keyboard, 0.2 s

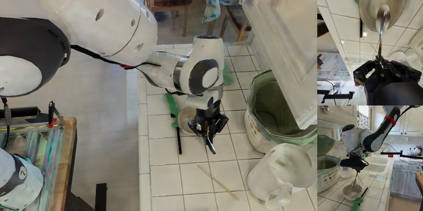R 167 695 327, 11 89 -44, 97 -1 22, 14. Camera 834, 0 83 56, 100 0 0

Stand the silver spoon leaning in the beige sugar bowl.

> w10 k2 q1 x14
